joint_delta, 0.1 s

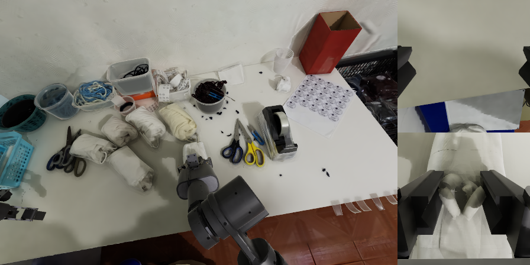R joints -41 93 51 -75 15 81 23, 611 -65 77, 57 19 -80, 31 -95 0, 30. L joints -126 -79 111 -111 -33 139 -39, 405 426 96, -2 1 -100, 3 -100 -1, 78. Camera 415 -149 651, 47 12 -87, 9 -99 -9

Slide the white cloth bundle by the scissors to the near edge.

R486462498458554491449470
